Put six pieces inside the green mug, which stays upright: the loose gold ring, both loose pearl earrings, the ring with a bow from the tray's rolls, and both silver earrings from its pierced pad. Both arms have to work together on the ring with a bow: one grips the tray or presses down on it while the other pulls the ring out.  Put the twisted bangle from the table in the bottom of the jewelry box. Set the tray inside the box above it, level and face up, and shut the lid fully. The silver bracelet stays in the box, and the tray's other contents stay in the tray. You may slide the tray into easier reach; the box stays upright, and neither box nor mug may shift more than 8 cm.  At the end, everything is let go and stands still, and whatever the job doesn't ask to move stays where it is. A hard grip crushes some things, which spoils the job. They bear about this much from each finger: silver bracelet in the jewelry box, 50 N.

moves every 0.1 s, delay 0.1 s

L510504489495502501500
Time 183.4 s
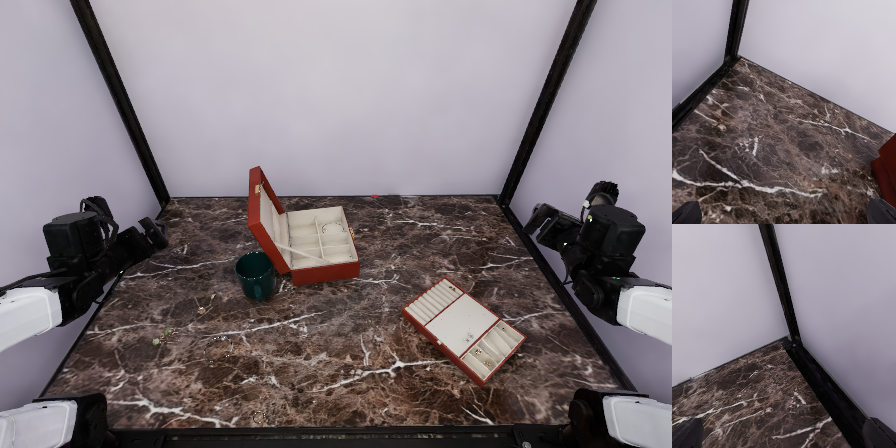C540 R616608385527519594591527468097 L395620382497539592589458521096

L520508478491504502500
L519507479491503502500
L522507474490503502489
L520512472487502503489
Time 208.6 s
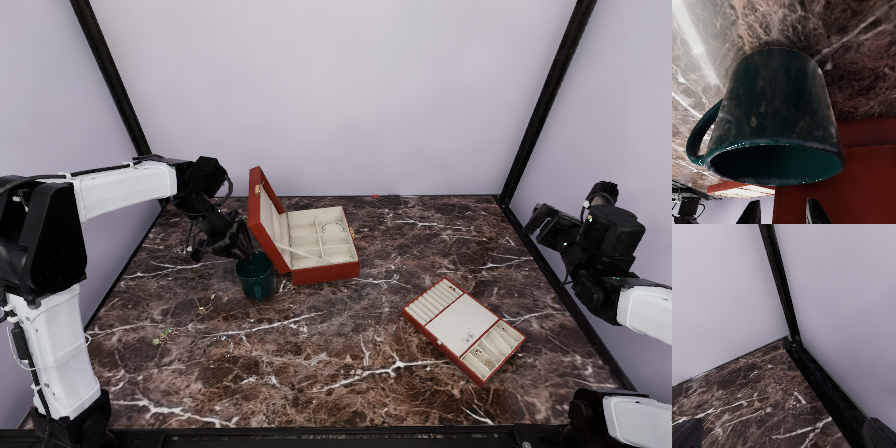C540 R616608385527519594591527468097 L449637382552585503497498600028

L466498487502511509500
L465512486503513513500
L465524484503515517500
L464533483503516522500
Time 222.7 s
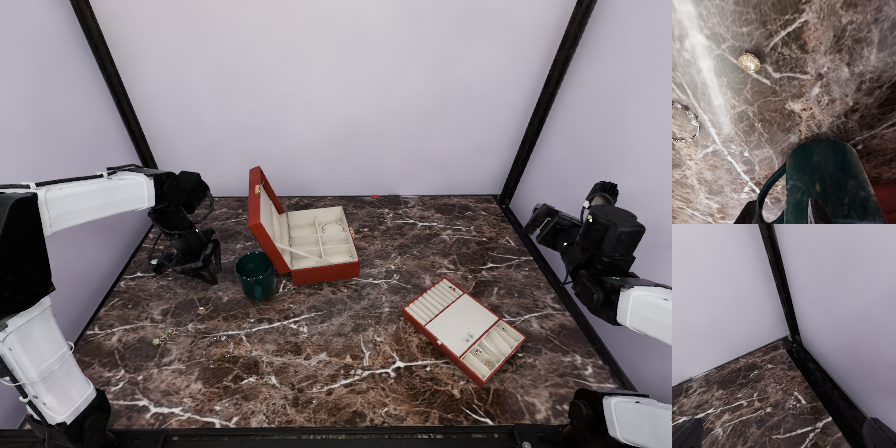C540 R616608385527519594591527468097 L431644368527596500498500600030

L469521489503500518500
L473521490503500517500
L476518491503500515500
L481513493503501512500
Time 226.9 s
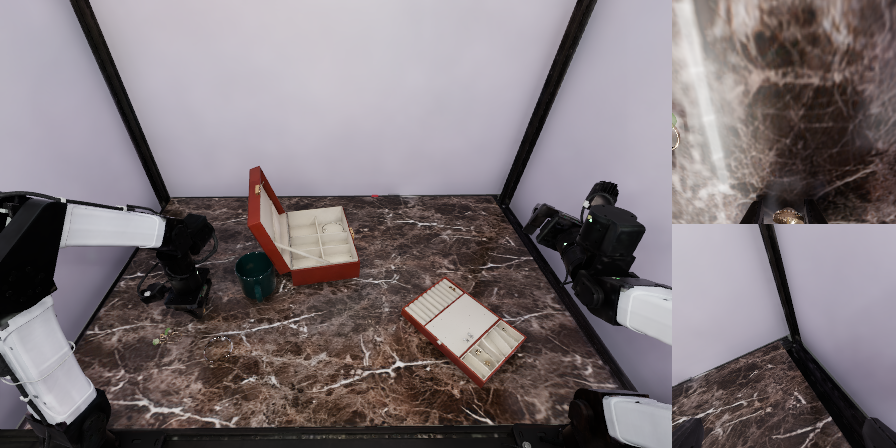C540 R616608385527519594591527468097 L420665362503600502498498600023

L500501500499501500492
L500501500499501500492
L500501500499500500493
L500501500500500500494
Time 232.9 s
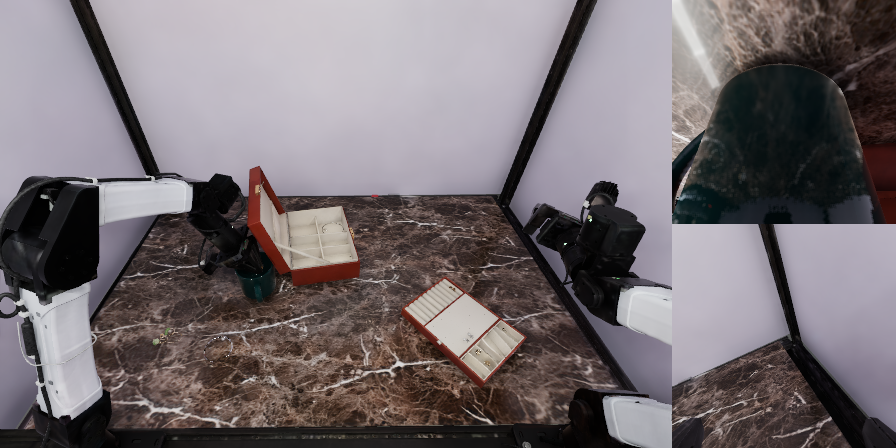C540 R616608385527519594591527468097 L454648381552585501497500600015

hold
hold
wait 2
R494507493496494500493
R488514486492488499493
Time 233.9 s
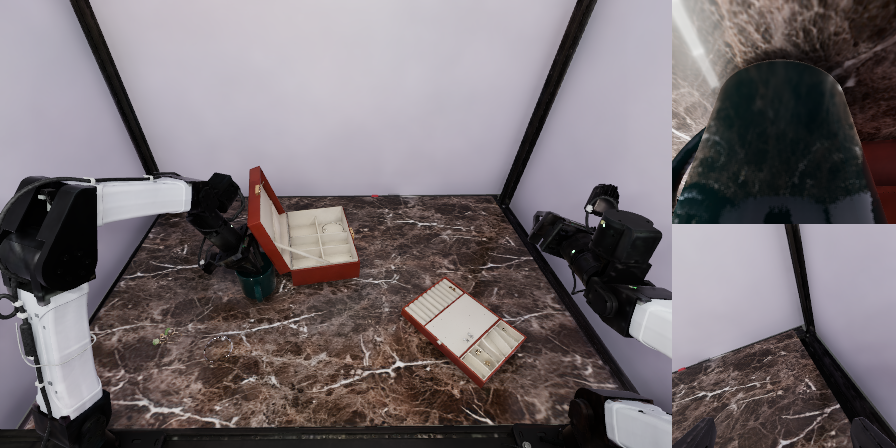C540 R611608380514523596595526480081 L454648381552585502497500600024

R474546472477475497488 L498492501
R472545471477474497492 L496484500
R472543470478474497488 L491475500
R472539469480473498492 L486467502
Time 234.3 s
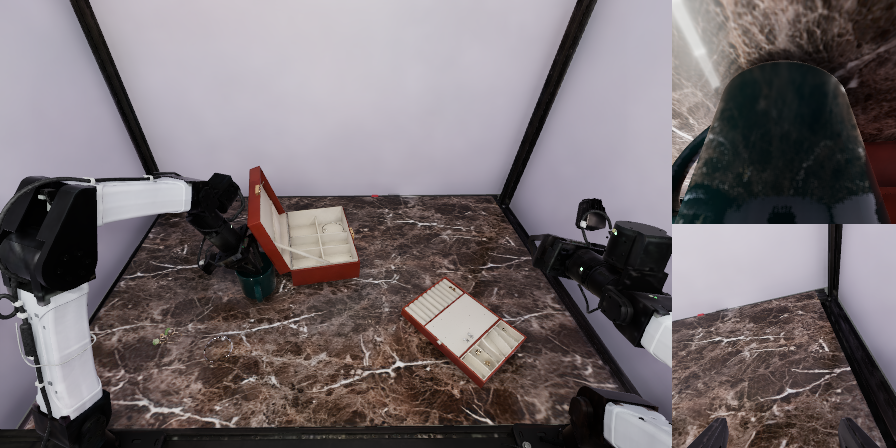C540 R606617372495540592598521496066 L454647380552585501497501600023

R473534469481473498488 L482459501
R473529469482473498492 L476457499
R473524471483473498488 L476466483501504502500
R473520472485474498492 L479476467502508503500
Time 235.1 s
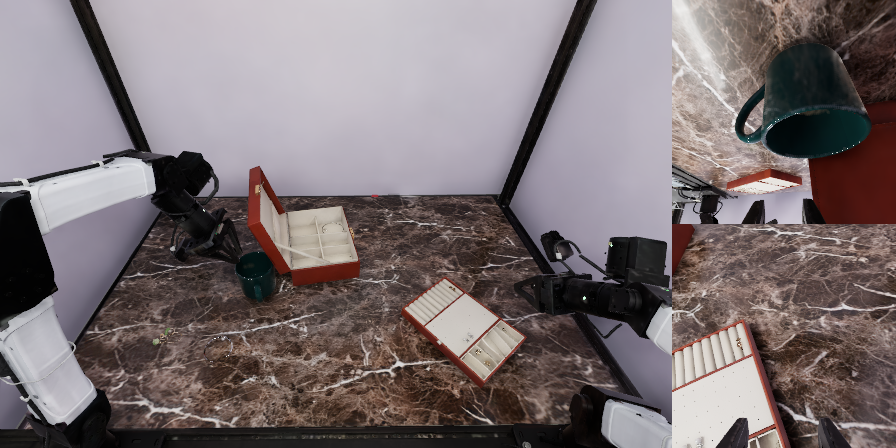C540 R594634358464566566593521529041 L446632372551586502503496600023

R482511478490481500492 L488526468502507518504
R480513476489480500493 L487526474504506520500
R483510479490482500495 L487524481504504519500
R481511476490481500492 L485527479504504521500
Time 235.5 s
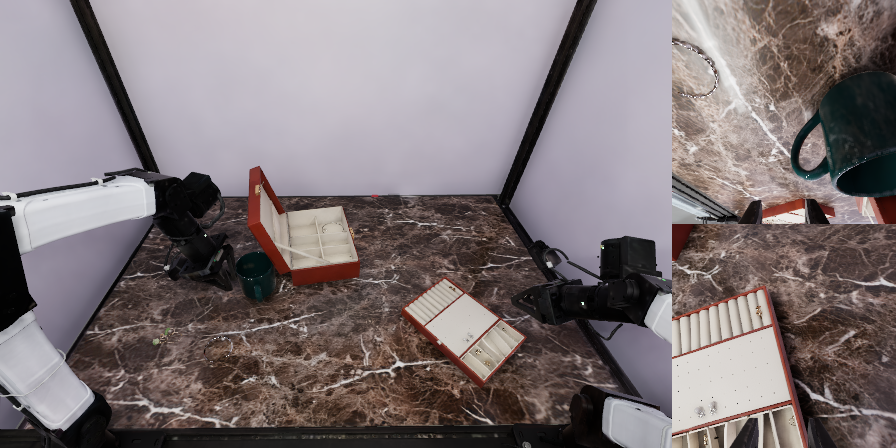C540 R591638353457573553589524540032 L444639359538592498512498599026

R479512475489480501492 L484528480504503522500
R480509478491482501494 L484525483504501520500
R480511478491483502492 L485525484503500519500
R482511479493485502492 L486524490504499517500
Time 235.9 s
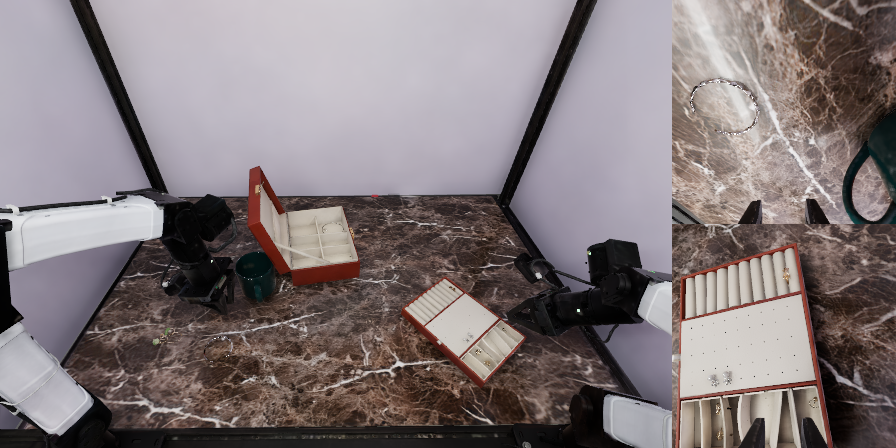C540 R587643347451578539582527550022 L442646351522597497518499598026

R482511480493486502495 L486525491504499515500
R483512481493488502500 L487523491503500514500
R486511482493490503500 L489516497504499511500
R488513483493493503500 L491513501504499508500
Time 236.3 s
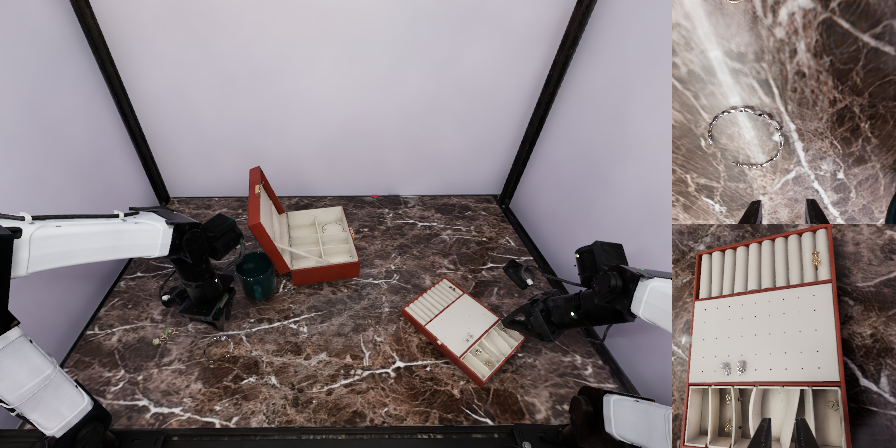C540 R584646345448580531577527558016 L440653346511599497520500598026

R490515483494495503500 L493512503503499506500
R489515483494496503500 L493513502502498506500
R490515484495496503500 L493513502501499505500
R491512488496497503500 L493514501501499506500
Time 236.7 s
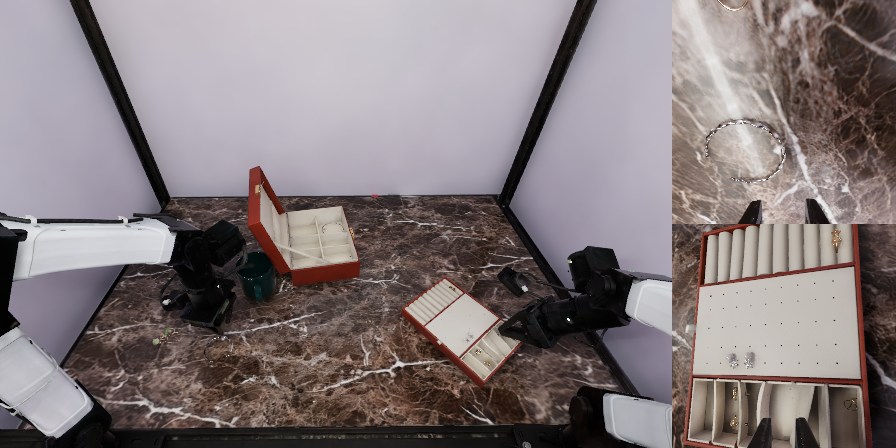C540 R583649342447581526575530559016 L439655346509600500520498598026

R492512490497497503500 L493515500500499506500
R492512490497498503500 L493515500500499506500
R493509490497498503500 L493513500500499506500
R493507491497498503500 L493512500499499506500
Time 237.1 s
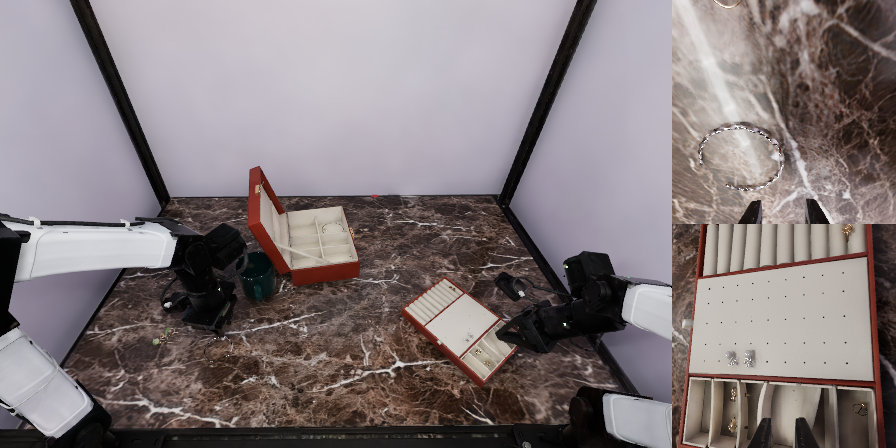C540 R582651341447581526574530560016 L439657346509600501520497598026

R494504491497498503500 L493511500499499506500
R494504491496499503500 L493510500498499506500
R494504490496499503500 L492510499498499506500
R494504490496499503500 L492510499498500506500
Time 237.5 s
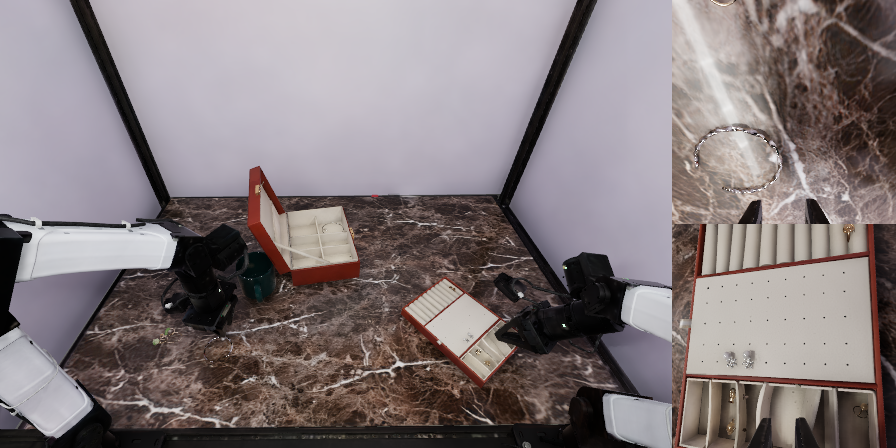C540 R582652341447580526574529561016 L440658346508600502519497598026

R494504491496499503500 L493508499499500505500
R495502493497499502500 L495504499499500503500
R497500496 L497502499
R498500497
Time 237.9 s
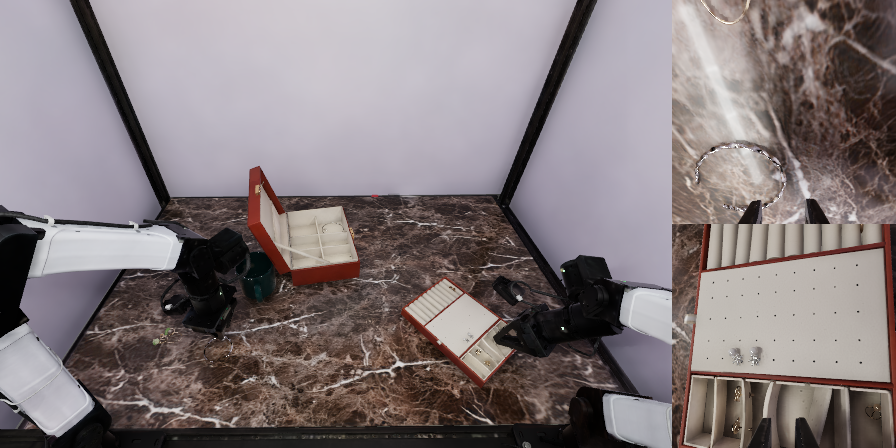C540 R581653340445580524573531561016 L438660346504600501519498598026

R499500498
R500500498
hold
hold
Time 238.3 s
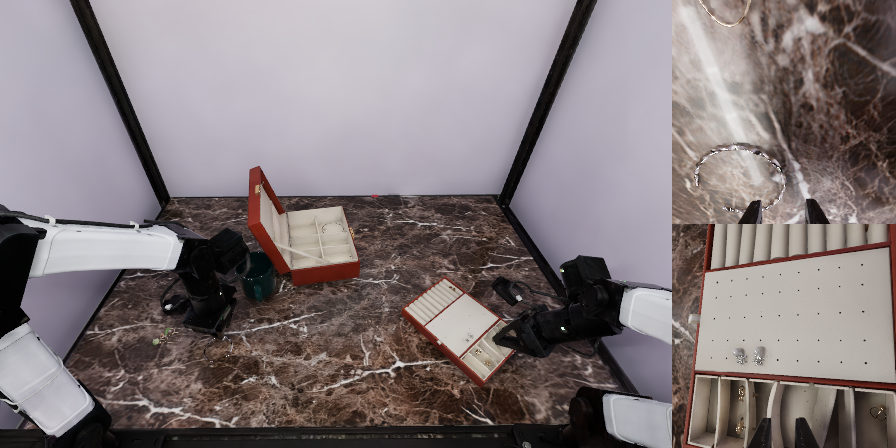C540 R580653339445580523572532561016 L438660346504600501519499598026

hold
hold
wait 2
R498504500497501499500 L500503500
R495508499494501498500 L500506500
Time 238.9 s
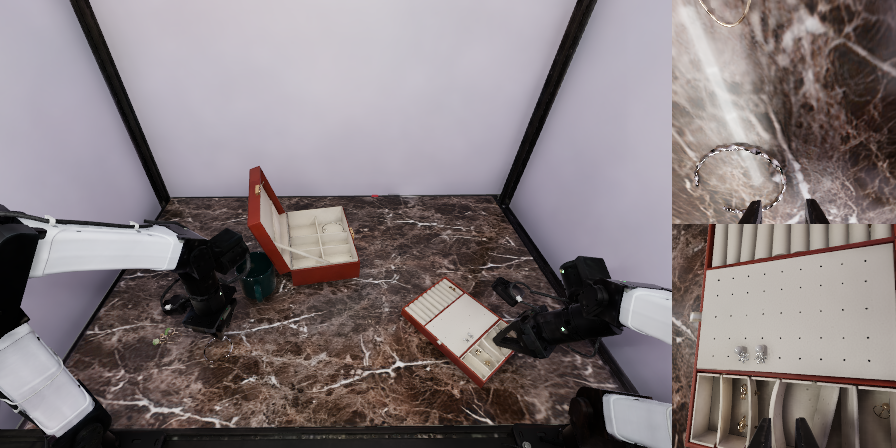C540 R580653339445580523572533561016 L438660346504600501519499598026

R495508499494501498500 L500506500
R498509500496501496500 L501506501
R502509503497502495500 L501506502
R503510504498501495500 L501506502
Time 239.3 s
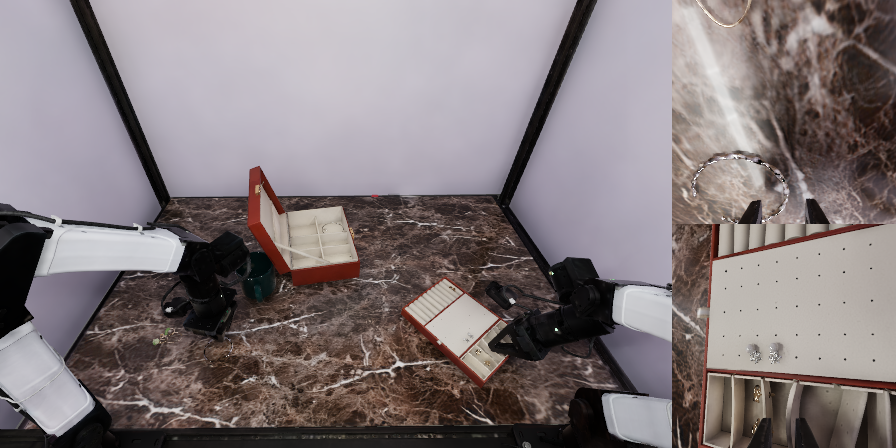C540 R578655337444581516571539558016 L438662346504600500519499598026

R503512503497501495500 L501507501
R503513503498501494500 L501506501
R503514503497500493500 L501506501
R503514503498500493500 L501504501
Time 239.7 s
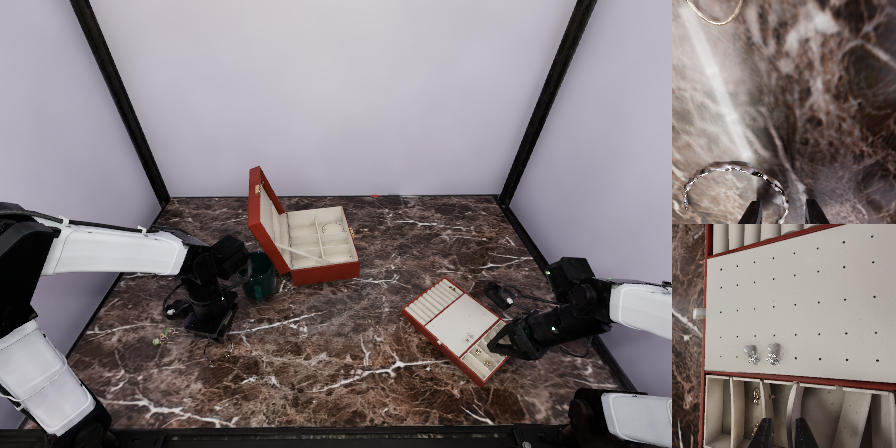C540 R577655337444582514573540556016 L438664346504600500519499598026

R503513503499500494500 L501502501
R503513502501499495500
R503513502501499495500
R503513502501499495484 L500501500500500500495
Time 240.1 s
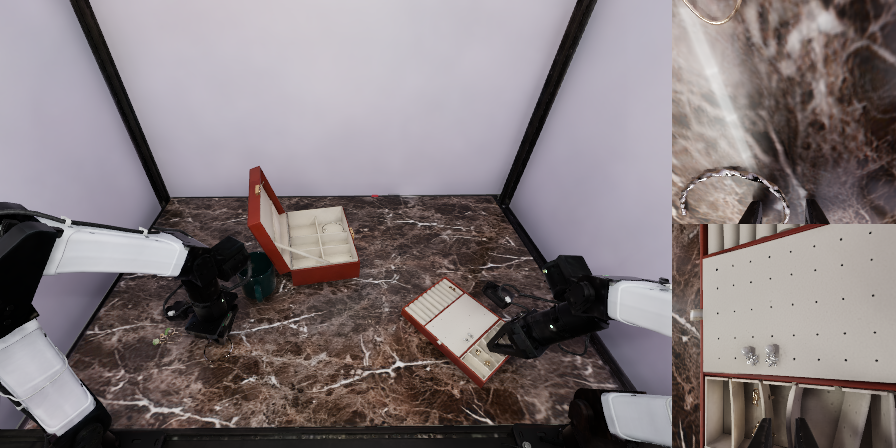C540 R577655337445583513574540555016 L438665346504600500519499598026

R503513502501499495484 L500501500500500500495
R502511500501498496493 L500501499500500500492
R501511497499498497500 L500500499500500500492
R501511497499498497500 L499500499500500501492
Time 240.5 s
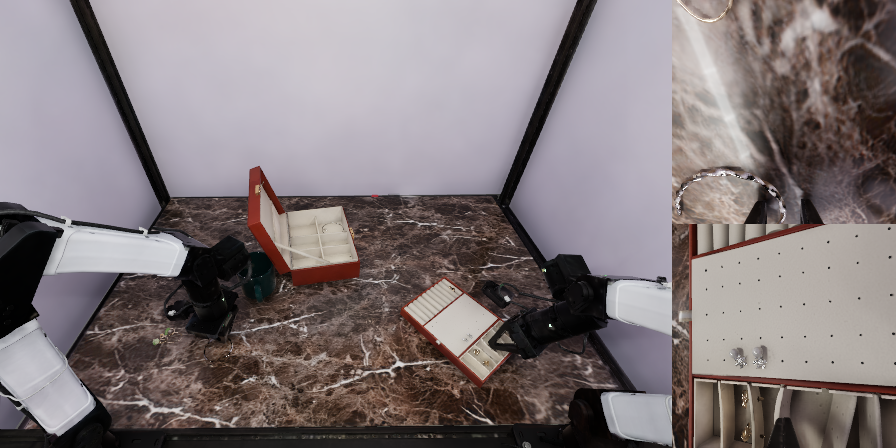C540 R578656338447584514574538555000 L438665346504600501519498598019

R501511497499498497500 L499500499499500501492
R501510497500498497500 L500500499499500500494
R501510497500498497500 L500500499500500500495
R501510497500498497500 L500500499500500500495
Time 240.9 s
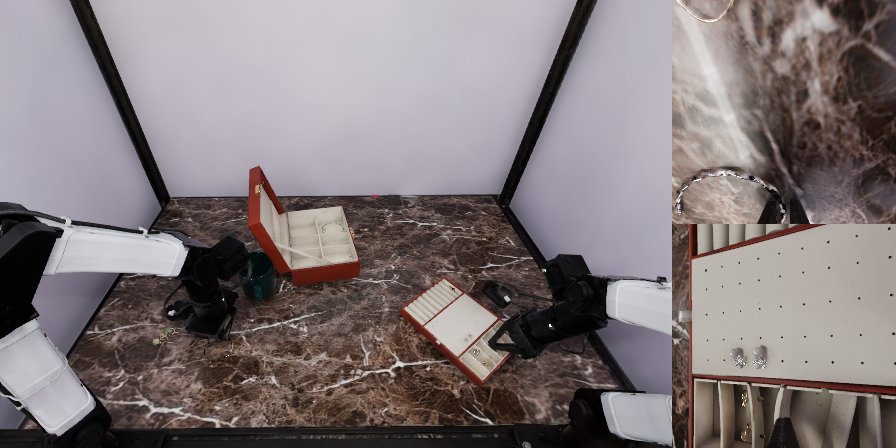C540 R578656338447584514574538555000 L438665346504600501519498598008

R501511497499498497500 L500500499500500500495
R501511497499498497500
R501510497500498497500
R501510497500498497500
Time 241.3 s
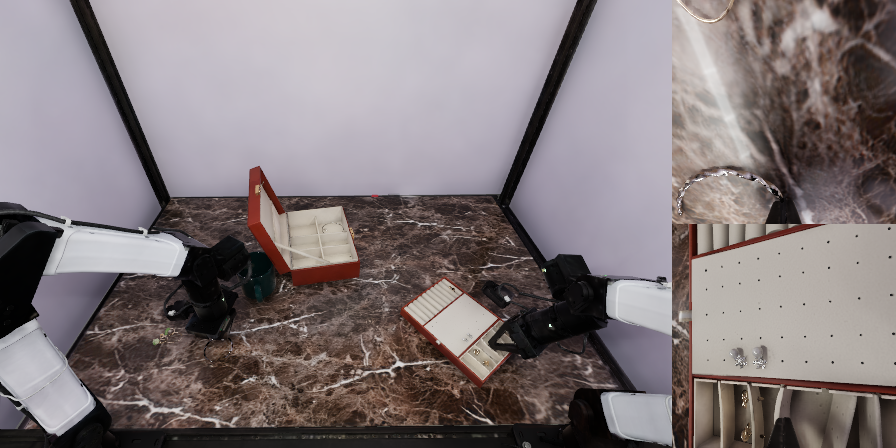C540 R578656338447584514574538555000 L438665346504600501519498598002

R501510497500498497500
R501511497499498497500 L500500499500500500506
R501511497499498497500
R501510497500498497500
R501510497500498497500
R501510497500498497500
R501511497499498497500
R501510497500498497500
R501510497500498497500
R501505497502499498500
R500502497503499499500
R499498497505498500500
R499494497506498500500
R499494498505498500521
R499495499504499500521
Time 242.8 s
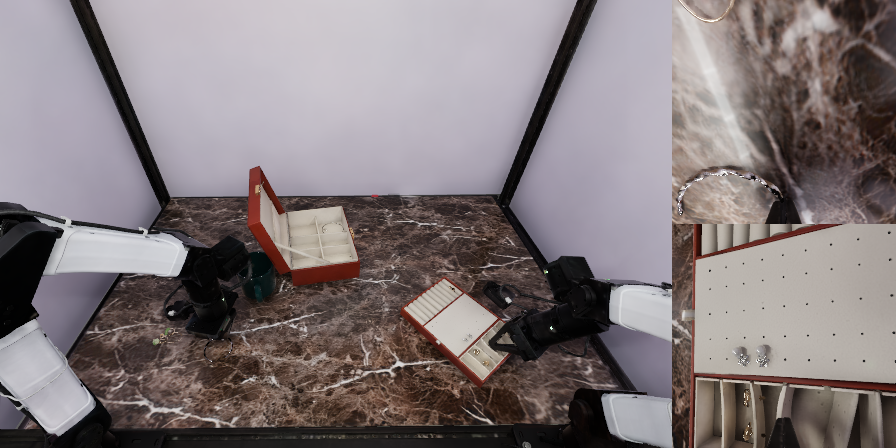C540 R578655338447583517574537556001 L438665346504600501519498598002

R499498499502499500518
hold
hold
hold
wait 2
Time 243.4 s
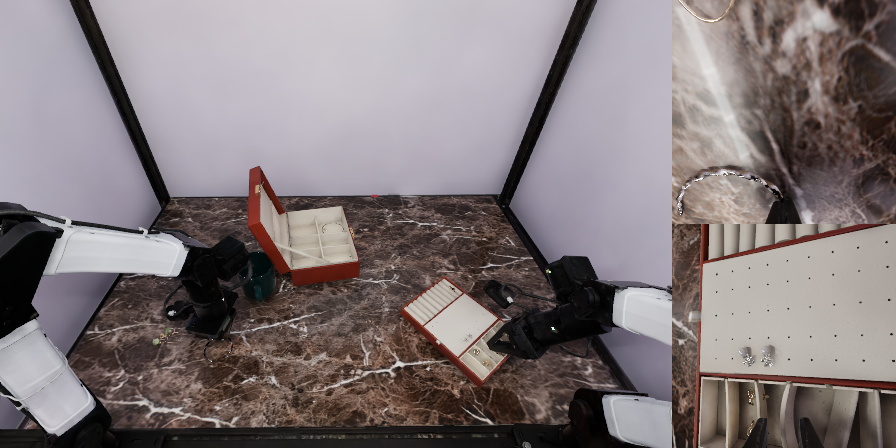C540 R578654338446582518574536557021 L438665346504600501519498598002

hold
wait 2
R500503500499499499500
R500506500
R500509500497499498500
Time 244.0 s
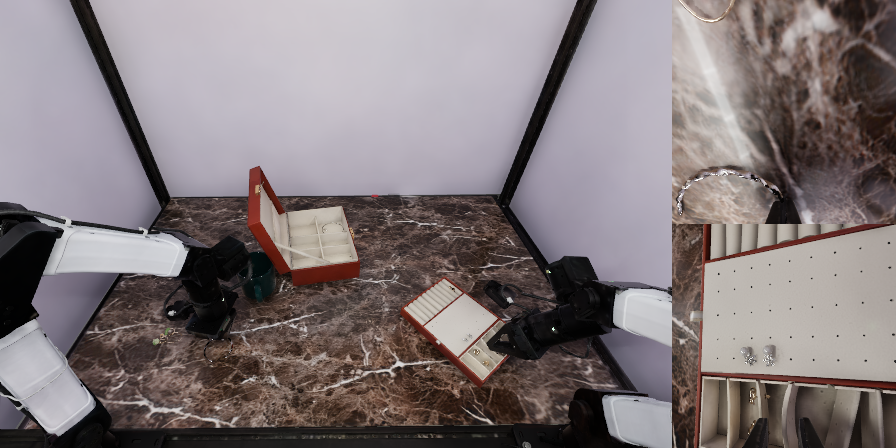C540 R577654337446582518574536557021 L438665346504600501519498598002

R501511501496500497500
R502512503496500497500
R503511505497501496500
R504509505498502496500
